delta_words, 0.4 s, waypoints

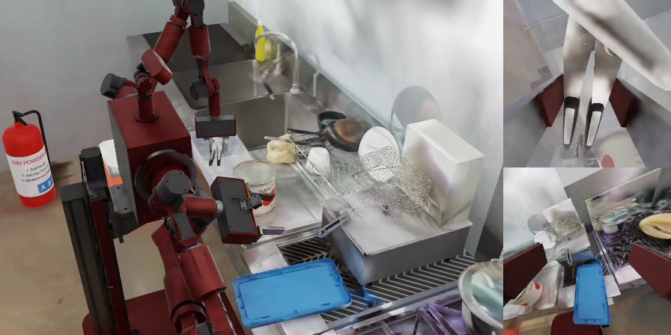R 52 854 1050, 87 37 33, 22 32 -92, 92. L -141 1215 1906, 2 100 -3, 99 -1 10, 45. Camera 1291, 0 56 83, 100 0 0

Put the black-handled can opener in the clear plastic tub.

R right 0 tipaway 0 L left 2 down 23 tipaway 0 close 45
